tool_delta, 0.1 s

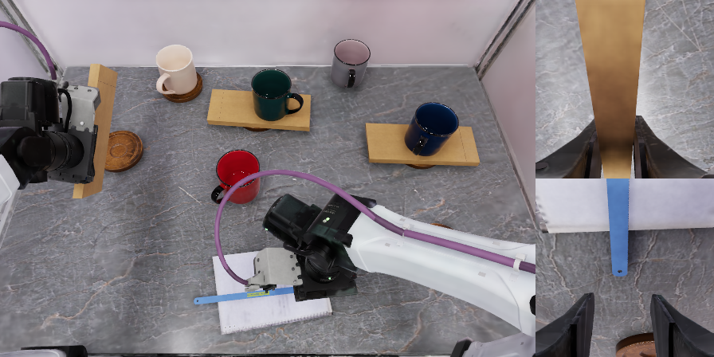R 121 660 166, 2 100 0, -11 1 99, 36. L -339 577 344, -10 82 56, 98 18 -9, 16. Camera 718, 0 87 49, 100 1 0

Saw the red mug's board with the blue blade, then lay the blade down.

R500500500 L563518485497524445484
